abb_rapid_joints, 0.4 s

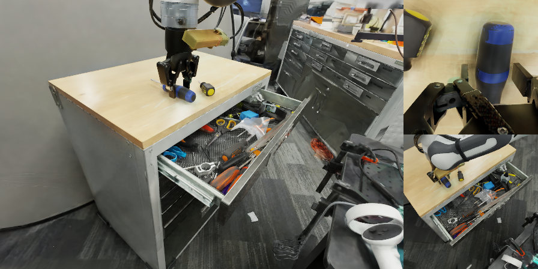R joints -13 44 41 -86 -32 119 33, 669 223 18, 0 0 -100, -3 100 0, 52. Camera 293 609 253, 48 -66 -58, -77 -63 7
MoveAbsJ [-13.4,43.9,41.4,-86.5,-31.8,119.1,33.4], vmax, fine, tool0;
g_MoveTo 52.0;

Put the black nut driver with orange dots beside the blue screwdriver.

MoveAbsJ [-14.0,41.7,42.5,-86.1,-30.5,116.2,34.1], vmax, fine, tool0;
g_MoveTo 50.1;
